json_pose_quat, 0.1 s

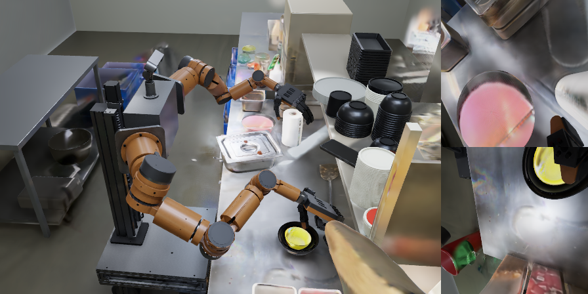R 768 -432 179, -32 -14 -94, -77 61 17, 76, tips -96 -68 154, -120 -145 155, -97 -166 151, -37 -90 42, -19 -109 34. L 707 523 151, -14 4 -99, 99 9 -14, 150, tips -94 47 166, -181 206 116, -157 229 113, -37 90 43, -19 109 34. Base. Camera 517 -1544 1324, -9 82 -56, 99 11 0
{"right": {"position": [0.768, -0.432, 0.179], "rotation": [0.176, 0.439, -0.881, -0.009], "gripper": 0.076, "thumb": [-0.096, -0.068, 0.154], "index": [-0.120, -0.145, 0.155], "middle": [-0.097, -0.166, 0.151], "ring": [-0.037, -0.090, 0.042], "little": [-0.019, -0.109, 0.034]}, "left": {"position": [0.707, 0.523, 0.151], "rotation": [0.065, -0.674, -0.735, 0.032], "gripper": 0.150, "thumb": [-0.094, 0.047, 0.166], "index": [-0.181, 0.206, 0.116], "middle": [-0.157, 0.229, 0.113], "ring": [-0.037, 0.090, 0.043], "little": [-0.019, 0.109, 0.034]}, "base": [0.000, 0.000, 0.000]}

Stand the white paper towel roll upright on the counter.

{"right": {"position": [0.768, -0.432, 0.180], "rotation": [0.176, 0.440, -0.881, -0.010], "gripper": 0.075, "thumb": [-0.096, -0.069, 0.153], "index": [-0.120, -0.146, 0.155], "middle": [-0.098, -0.167, 0.151], "ring": [-0.038, -0.091, 0.042]}, "left": {"position": [0.707, 0.523, 0.150], "little": [-0.019, 0.110, 0.034]}}
